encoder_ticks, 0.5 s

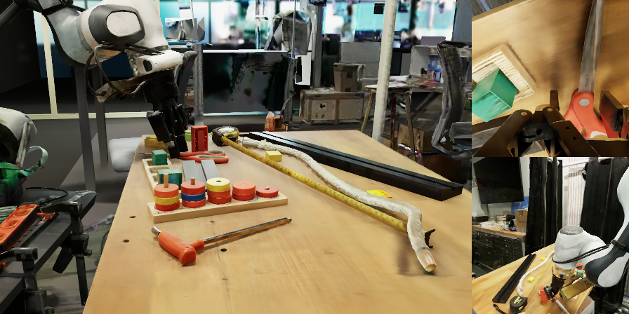R joints 22 -2 0 -153 -31 162 61, 433 169 19, 26 -8 -96, 20 98 -3, 40. Camera 600 -754 265, -4 96 -27, 100 5 0
2297,2022,2045,306,1692,3889,2742,40

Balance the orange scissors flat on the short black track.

2294,2031,2045,303,1685,3915,2749,40
